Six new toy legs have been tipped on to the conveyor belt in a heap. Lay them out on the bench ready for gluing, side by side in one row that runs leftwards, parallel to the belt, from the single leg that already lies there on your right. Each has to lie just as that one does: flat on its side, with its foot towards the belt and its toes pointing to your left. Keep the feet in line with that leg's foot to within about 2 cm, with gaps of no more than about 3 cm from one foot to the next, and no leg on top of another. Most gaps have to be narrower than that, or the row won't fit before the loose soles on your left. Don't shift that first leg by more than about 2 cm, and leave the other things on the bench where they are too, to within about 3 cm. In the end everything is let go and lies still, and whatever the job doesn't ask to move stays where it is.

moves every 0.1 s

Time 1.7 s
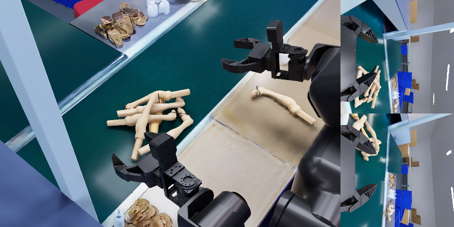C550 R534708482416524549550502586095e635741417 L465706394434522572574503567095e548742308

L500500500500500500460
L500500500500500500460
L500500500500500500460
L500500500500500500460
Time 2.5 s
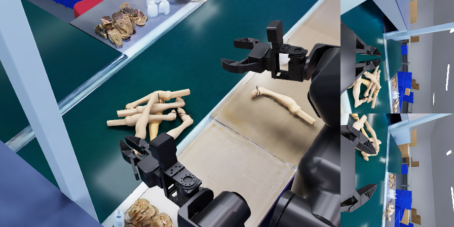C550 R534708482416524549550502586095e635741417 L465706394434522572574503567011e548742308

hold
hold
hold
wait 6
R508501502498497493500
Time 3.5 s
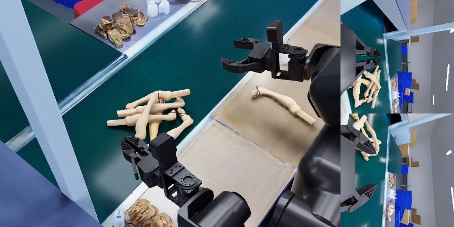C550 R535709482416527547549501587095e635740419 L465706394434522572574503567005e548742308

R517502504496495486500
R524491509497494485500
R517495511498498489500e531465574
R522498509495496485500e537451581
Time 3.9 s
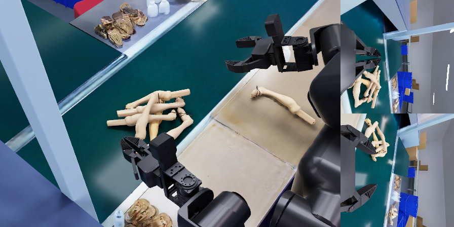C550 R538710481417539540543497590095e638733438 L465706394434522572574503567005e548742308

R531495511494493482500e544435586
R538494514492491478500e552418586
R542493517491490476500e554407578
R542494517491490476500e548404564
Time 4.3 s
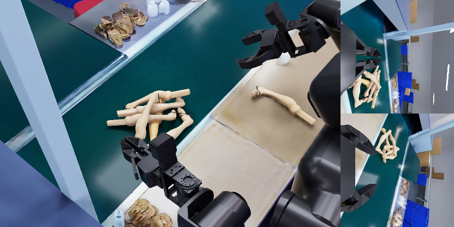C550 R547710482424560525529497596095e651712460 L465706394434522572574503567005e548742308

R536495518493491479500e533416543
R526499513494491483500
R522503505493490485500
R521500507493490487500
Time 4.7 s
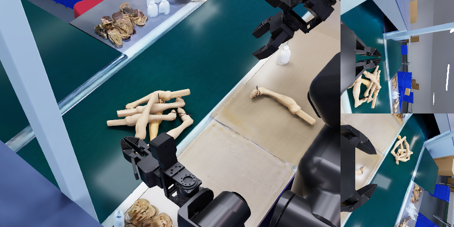C550 R558710486438578507513502599095e659685472 L465706394434522572574503567005e548742308

R522500508493489487500e514444506
R523500507493489487500e509451503
R523501507493489488500e504465502
R520501506493491490500
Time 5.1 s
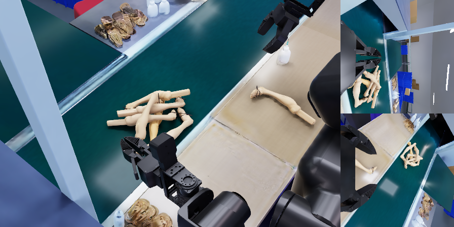C550 R566710488451587490499512599095e662670474 L465706394434522572574503567005e548742308

R516501503494492492500
R509500501498495496500
R506501500498496497500
R507500501497496496500
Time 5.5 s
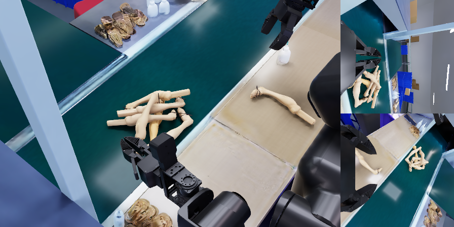C550 R570710489459589481493517598095e662667474 L465706394434522572574503567005e548742308

R507501501497496496500
R507501500497495497500
R508502501497495497500
R507501502497497497500
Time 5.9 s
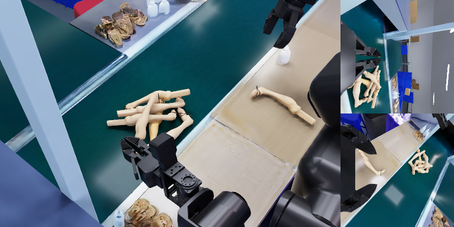C550 R573710489464590475487522597095e661666474 L465706394434522572574503567005e548742308

R504501502
hold
hold
hold
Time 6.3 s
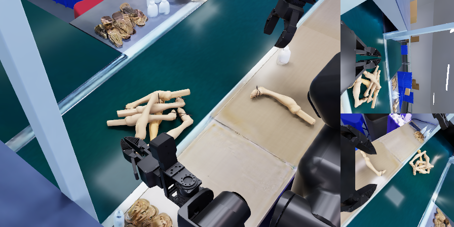C550 R574710489465590473487524596095e661667475 L465706394434522572574503567005e548742308

R488505492503497500468
R477510484505494501468
R474510479505493501472
R476510479505494501486
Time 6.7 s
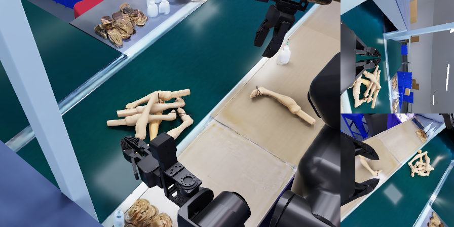C550 R566714484466591478481516597064e655669477 L465706394434522572574503567005e548742308

R473510477505493501500
R473511477504493501500
R474510479505493501500
R474511479505493501500
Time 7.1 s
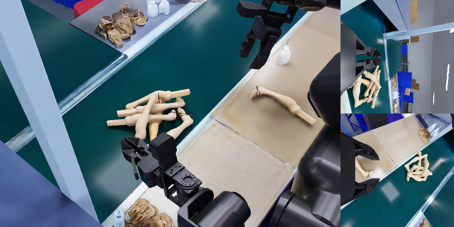C550 R554718476466592481471509595063e646671479 L465706394434522572574503567005e548742308

R474511478505493501500
R474512478505494500500
R474512478505494500500
R474511480505493500500
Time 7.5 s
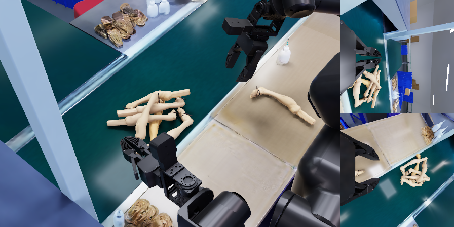C550 R543723467467593485463501593063e634671481 L465706394434522572574503567005e548742308

R474511479505493500500
R473512480505494500500
R475511479504494500500
R475512480505493500500
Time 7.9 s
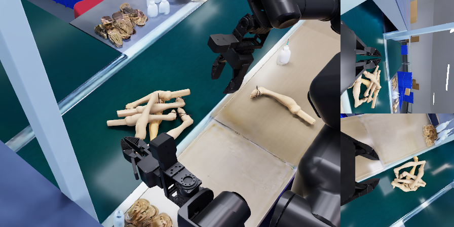C550 R532727459467594489454494589063e622672480 L465706394434522572574503567005e548742308

R474512479505493500500
R474512480505494500500e469494495
R474511481506494500500e469491493
R474511481506493499500
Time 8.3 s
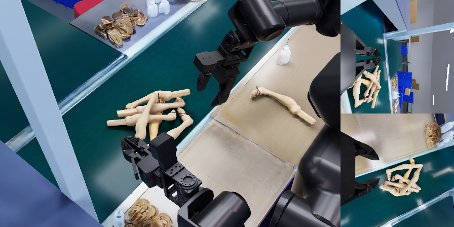C550 R521732451468594494446487583063e609671478 L465706394434522572574503567005e548742308

R474512479505493499500
R474512480505494500500
R473512481505494500500e469489487
R476511482505494500500e472484487
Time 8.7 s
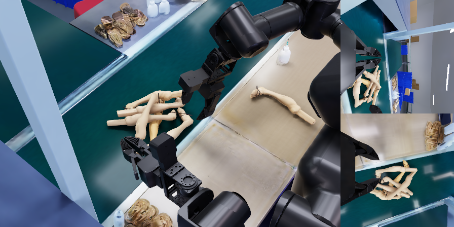C550 R510737443468595498439481577063e597669473 L465706394434522572574503567005e548742308

R486506491504497499500
R489506492503497499500
R488506491502497499500
R488506490502497499500e486487491
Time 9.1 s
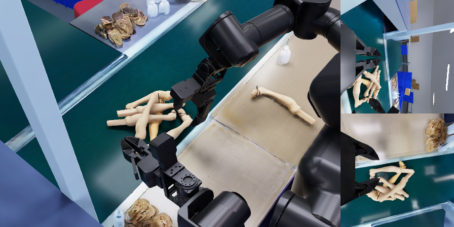C550 R505739439469595500435479573063e590666469 L465706394434522572574503567005e548742308

R490504493502498500500e489485492
R492502497502498500500
R494503496
R494503496502499500500
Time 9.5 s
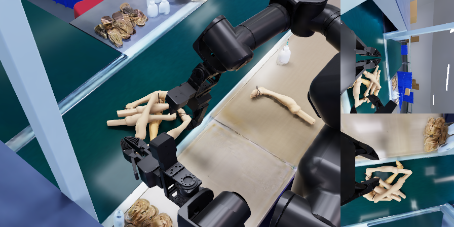C550 R502740437469595501433478571063e586662467 L465706394434522572574503567005e548742308

R494503496e493491494
R495503496502498500500e493488494
R495502499
R498501498
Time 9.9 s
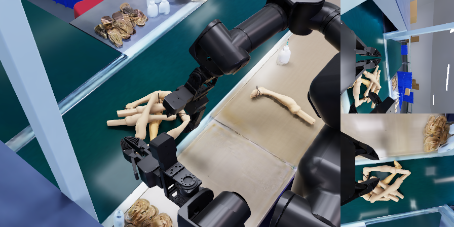C550 R500741435469595502432476569063e584660465 L465706394434522572574503567005e548742308

R499501500
hold
hold
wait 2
R499515500501500500482
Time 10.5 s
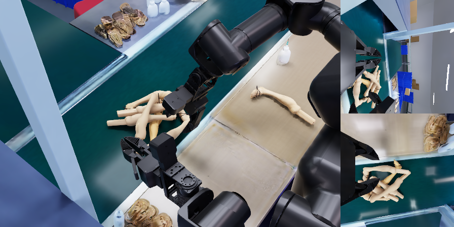C550 R499742436469595503432476569061e583660465 L465706394434522572574503567005e548742308

R497530501501500500482
R500531500501500499486
R498525501501500499495
R493523501
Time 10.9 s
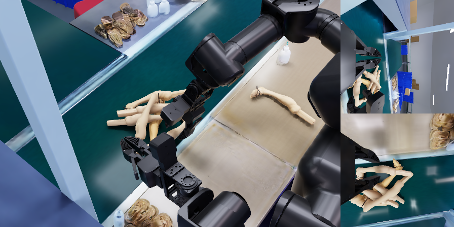C550 R497752436469595504432475569046e582666463 L465706394434522572574503567005e548742308

R495521501
R497516501
R498507500500500500460
R501503500500500500460
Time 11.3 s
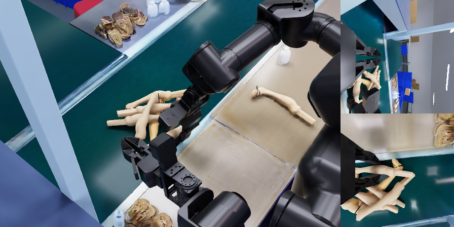C550 R496758436469595504432475569033e580668462 L465706394434522572574503567005e548742308

R500500500500500500464
R501500499500500500473
R501500499500500500473
R501500499500500500473
R501487499
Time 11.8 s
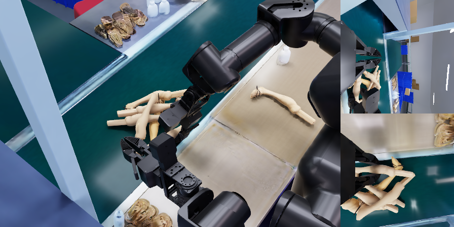C550 R497757436469595504432475569029e580667462 L465706394434522572574503567005e548742308

R500473499
R498454500
R499445500
R505442502
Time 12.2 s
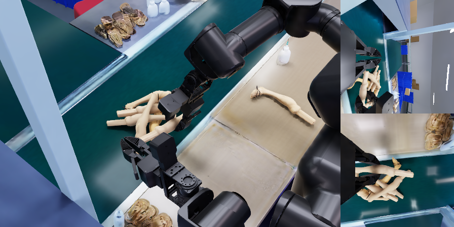C550 R498740436470595504432476569029e582659463 L465706394434522572574503567005e548742308

R511444504
R508466503
R501487500
R502500499
